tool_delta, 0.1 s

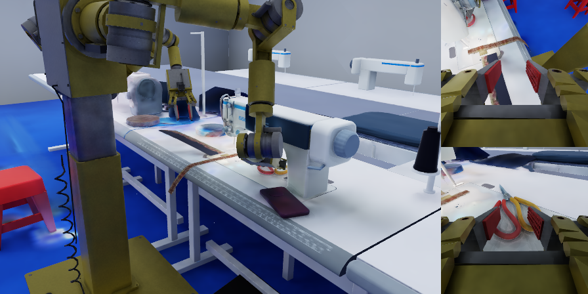R 168 449 1165, 33 46 83, 93 1 -37, 47. L -140 345 1414, 18 77 -62, -96 1 -27, 43. Camera 476, 0 32 95, 100 0 0

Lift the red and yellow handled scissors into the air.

R502501503499500500501 L500500500500500500501
